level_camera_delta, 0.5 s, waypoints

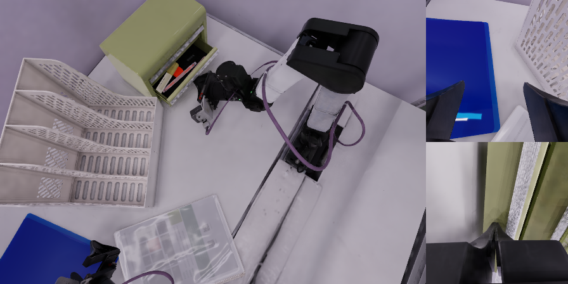R -64 687 387, -84 48 26, -45 -88 16, 0. L -336 641 -143, -84 19 50, 49 -12 87, 87. Camera 736, -1 97 25, 100 1 0

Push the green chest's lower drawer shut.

R447491538500500498500 L500500500500500500500
